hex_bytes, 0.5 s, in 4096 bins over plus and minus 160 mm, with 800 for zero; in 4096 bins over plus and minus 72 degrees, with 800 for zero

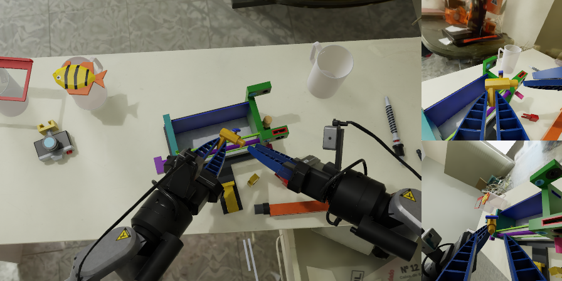R 88 927 249, -84 18 51, 39 86 33, 41. L 16 949 265, 55 26 80, 84 -14 -53, 11. Camera 1125, 0 96 28, 100 0 0

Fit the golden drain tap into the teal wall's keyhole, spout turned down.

8148238AA7E880C8199627F87F97FC7FD7FD804FFF
